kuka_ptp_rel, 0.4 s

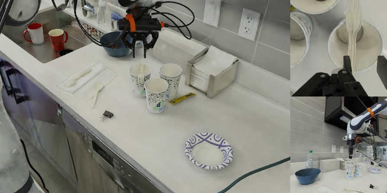R joints -8 5 16 -112 -1 118 -35, 576 75 183, 0 0 -100, -70 72 0, 36. Camera -94 -645 782, 54 56 -63, 72 -70 -1

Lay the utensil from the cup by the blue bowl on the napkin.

PTP_REL {A1 0.08, A2 3.20, A3 -0.12, A4 -2.43, A5 -1.02, A6 5.38, A7 -0.01}
GRIP(35.7)
